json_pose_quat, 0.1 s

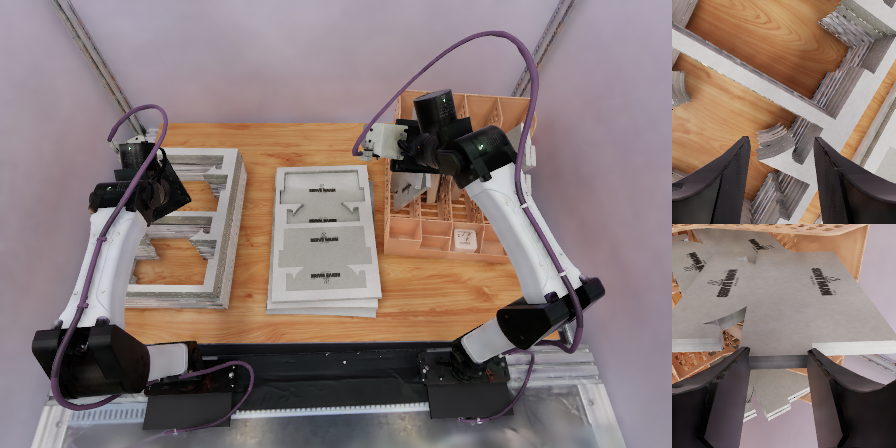R 369 -199 343, 70 15 -70, 71 -11 69, 40. L 334 334 218, 62 20 -76, 45 -88 15, 40. Camera -139 5 936, 49 -3 -87, -4 -100 2
{"right": {"position": [0.369, -0.199, 0.343], "rotation": [0.203, 0.668, 0.634, 0.331], "gripper": 0.040}, "left": {"position": [0.334, 0.334, 0.218], "rotation": [0.014, -0.905, -0.246, -0.347], "gripper": 0.040}}

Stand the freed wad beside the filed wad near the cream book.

{"right": {"position": [0.387, -0.198, 0.313], "rotation": [0.125, 0.677, 0.657, 0.309], "gripper": 0.030}, "left": {"rotation": [0.014, -0.905, -0.247, -0.347]}}
